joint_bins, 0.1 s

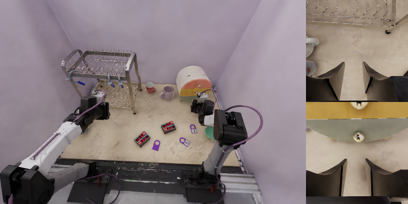R joints -9 111 47 41 -14 -4, 486 -336 56, 92 11 -37, 11 -99 -2, 39. L joints -7 64 48 -25 -5 -4, 318 277 167, 75 -1 -66, -1 -100 0, 38. Camera -91 -47 801, 63 4 -78, 4 -100 -1

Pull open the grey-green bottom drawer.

128 128 128 127 127 128 112 128 128 128 128 128 128 108
